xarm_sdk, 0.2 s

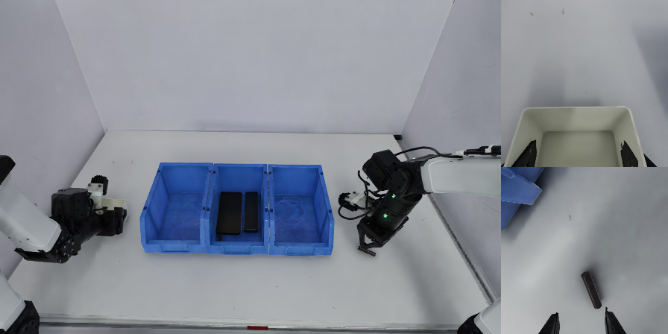R 267 -288 61, 10 10 -99, 65 -76 -1, 37. L 363 383 32, 83 -1 -56, -3 -100 -3, 70. Camera -179 -6 675, 76 1 -66, 2 -100 0
right.set_servo_cartesian([266.7, -287.7, 60.5, -179.2, -8.0, 40.6])
right.set_gripper_position(333)
left.set_servo_cartesian([363.1, 383.0, 31.6, -176.8, -56.0, -4.5])
left.set_gripper_position(636)

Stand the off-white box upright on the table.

right.set_servo_cartesian([271.6, -290.1, 61.7, -179.8, -8.8, 40.9])
right.set_gripper_position(341)
left.set_servo_cartesian([372.8, 381.0, 36.0, -179.0, -63.1, -0.7])
left.set_gripper_position(587)
